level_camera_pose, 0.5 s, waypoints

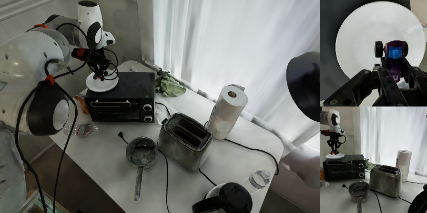R -315 635 727, -14 99 4, -96 -14 23, 27. Camera 913, 0 79 62, 100 0 0
R421659432486599504404486523027

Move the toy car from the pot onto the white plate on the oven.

R424657432490599502404489527000
